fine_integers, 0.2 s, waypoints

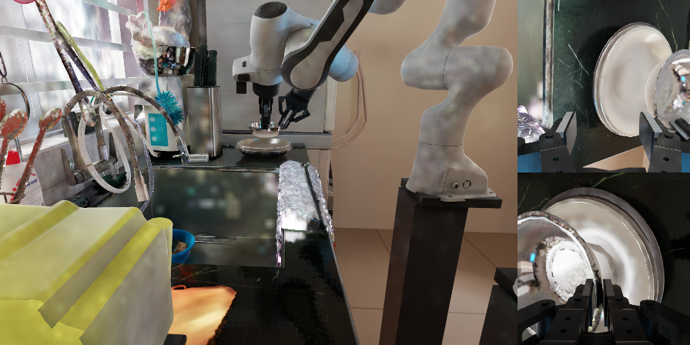R 433 -480 111, 49 4 -87, -87 -7 -49, 8. L 489 -292 157, 7 -60 -79, 6 -79 61, 50. Camera 432 704 296, 7 -95 -29, -100 -7 0
43302,-48020,11147,-20044,18434,-4839,785,48921,-29233,15731,24851,1102,655,4976

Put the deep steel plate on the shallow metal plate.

43765,-46950,10204,-19943,18371,-4823,0,48521,-29077,16015,24838,976,490,5010
